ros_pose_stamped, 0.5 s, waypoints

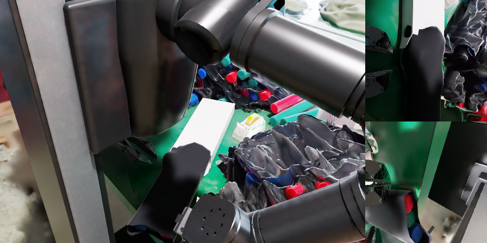R -10 -175 27, 35 53 -77, -41 83 39, 0. L 92 82 26, 36 -74 -57, -89 -45 1, 30. Camera -402 -561 716, 57 59 -57, 72 -70 0
right_pose: {position: {x: -0.0102, y: -0.1749, z: 0.0269}, orientation: {x: -0.159, y: 0.927, z: 0.249, w: 0.230}}
right_gripper: {position: 0.0000}
left_pose: {position: {x: 0.0922, y: 0.0819, z: 0.0256}, orientation: {x: 0.754, y: -0.464, z: 0.393, w: 0.247}}
left_gripper: {position: 0.0298}

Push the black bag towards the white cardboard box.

right_pose: {position: {x: -0.0090, y: -0.1769, z: 0.0259}, orientation: {x: -0.159, y: 0.928, z: 0.246, w: 0.231}}
left_pose: {position: {x: 0.1228, y: 0.0882, z: 0.0214}, orientation: {x: 0.791, y: -0.401, z: 0.412, w: 0.209}}
left_gripper: {position: 0.0300}
